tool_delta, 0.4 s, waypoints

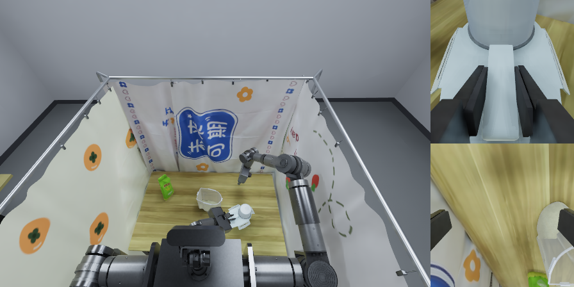R 149 1144 716, -18 98 5, -29 0 -96, 80. L 87 1229 482, 73 57 37, 44 1 -90, 19. Camera 1369, -1 74 67, 100 2 0

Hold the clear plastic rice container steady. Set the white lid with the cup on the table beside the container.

R500500500 L469502526503500497485
